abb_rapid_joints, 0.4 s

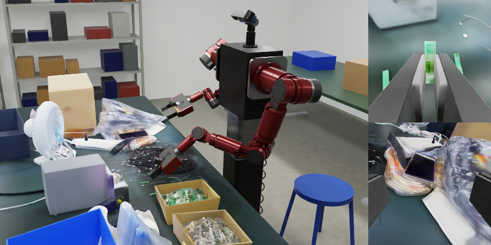R joints 52 -92 78 115 -51 -15 -153, 286 -440 136, 92 -2 -39, 10 -95 29, 78. L joints -96 -107 138 -84 37 63 -43, 537 153 63, 73 -13 -67, -17 -98 1, 7. Camera 945 1676 884, -32 -88 -34, -94 34 0
T_ROB_R: MoveAbsJ [52.1,-92.0,78.3,115.4,-51.0,-15.2,-152.8], vmax, fine, tool0;
T_ROB_R: g_MoveTo 77.6;
T_ROB_L: MoveAbsJ [-95.5,-106.7,137.5,-84.1,37.5,63.0,-43.1], vmax, fine, tool0;
T_ROB_L: g_MoveTo 7.4;

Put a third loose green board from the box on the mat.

T_ROB_L: MoveAbsJ [-94.4,-106.1,136.5,-78.5,40.5,56.7,-47.0], vmax, fine, tool0;
T_ROB_L: g_MoveTo 4.1;
